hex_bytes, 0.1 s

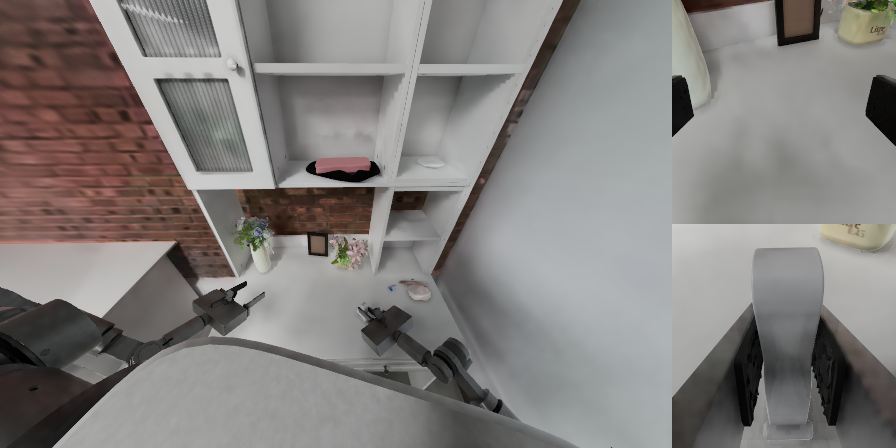R 112 730 399, -50 43 75, 83 0 56, 20. L -331 661 439, 46 35 82, 87 0 -49, 94. Base. Head 14 37. Camera 803, 0 60 80, 100 0 0

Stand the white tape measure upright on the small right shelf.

8B58737A17D980181DFFF80080080080080080000A800800800800800
